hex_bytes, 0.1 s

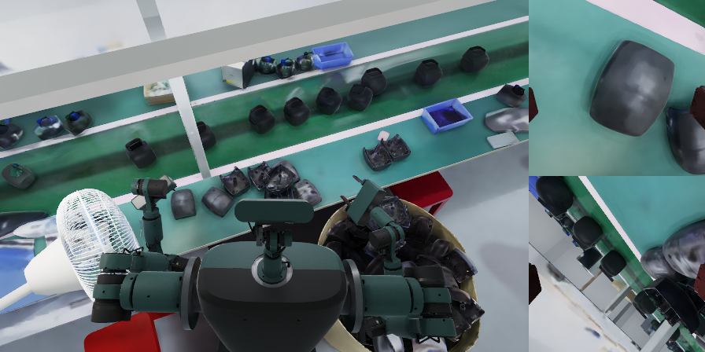R 340 1127 534, -33 49 81, -42 69 -59, 86. L -399 1161 513, -1 95 30, 77 -19 62, 86. Camera 1305, 0 89 46, 100 0 0

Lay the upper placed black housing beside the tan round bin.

7D781E8417E67F1831000800800800800800800000
